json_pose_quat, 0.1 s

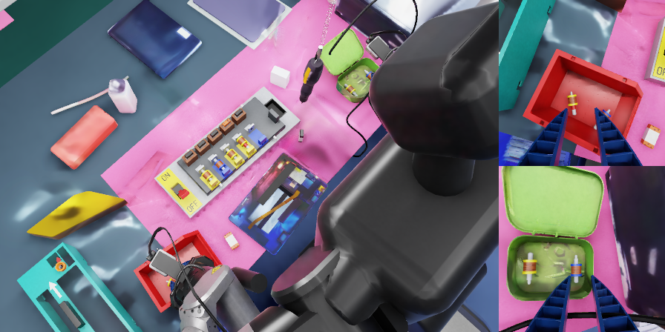R 250 -429 74, 46 -32 -83, -10 -95 30, 27. L 244 341 108, 50 15 -85, 28 -96 0, 35. Camera 62 298 1150, 23 -24 -94, -73 -69 0
{"right": {"position": [0.250, -0.429, 0.074], "rotation": [0.163, 0.956, -0.012, 0.244], "gripper": 0.027}, "left": {"position": [0.244, 0.341, 0.108], "rotation": [0.039, -0.953, -0.136, -0.267], "gripper": 0.035}}

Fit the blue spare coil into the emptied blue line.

{"right": {"rotation": [0.162, 0.956, -0.012, 0.243]}, "left": {"position": [0.242, 0.340, 0.129], "rotation": [0.040, -0.953, -0.134, -0.270], "gripper": 0.036}}
